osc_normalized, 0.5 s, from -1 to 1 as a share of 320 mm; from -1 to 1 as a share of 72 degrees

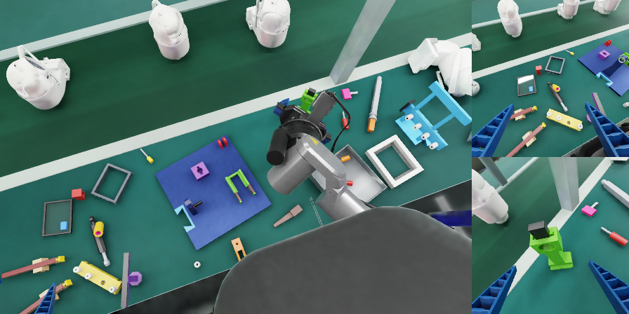R 470 -286 91, 65 -46 -61, -70 -66 -26, 101. L 242 405 237, 74 -33 -59, -39 -92 2, 101. Camera 144 23 878, 31 -11 -94, -33 -95 0

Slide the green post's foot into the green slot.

[-0.010, -0.006, -0.040, -0.066, 0.197, -0.001, -1.00, 0.000, 0.000, 0.000, 0.000, 0.000, 0.000, -1.00]
